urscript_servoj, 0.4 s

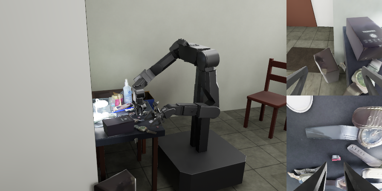R joints -47 18 68 -76 -45 43 83, 406 -47 34, -1 0 -100, 100 8 -1, 30. L joints -5 -5 1 104 4 0 -33, 438 230 97, 92 1 -39, 0 -100 -2, 99. Camera 986 1638 832, -32 -88 -34, -94 34 0
servoj([-0.8128, 0.3058, 1.1931, -1.3179, -0.7843, 0.7504, 1.4565]) # right
rq_move(177) # right
servoj([-0.0871, -0.0908, 0.0165, 1.8203, 0.0732, -0.0019, -0.5684]) # left
rq_move(2) # left

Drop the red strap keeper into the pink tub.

servoj([-0.8172, 0.3081, 1.1934, -1.3158, -0.7838, 0.7423, 1.4613]) # right
rq_move(175) # right
rq_move(4) # left
